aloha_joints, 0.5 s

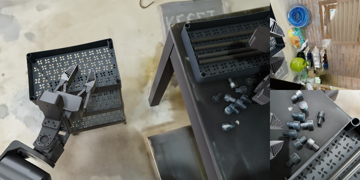R joints -64 -79 69 -119 -26 74 68, 343 -380 790, -14 19 -97, 78 -59 -23, 24. L joints 11 32 -22 -124 24 18 12, 473 106 793, 91 -37 -21, -37 -93 0, 42. Camera 147 -4 1467, 35 -4 -94, -12 -99 0
[0.191, 0.554, -0.378, -2.156, 0.412, 0.307, 0.216, 0.44, -1.109, -1.372, 1.208, -2.070, -0.449, 1.287, 1.194, 0.25]

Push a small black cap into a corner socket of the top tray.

[0.191, 0.554, -0.378, -2.156, 0.412, 0.307, 0.216, 0.45, -1.033, -1.350, 1.204, -2.045, -0.511, 1.245, 1.082, 0.00]
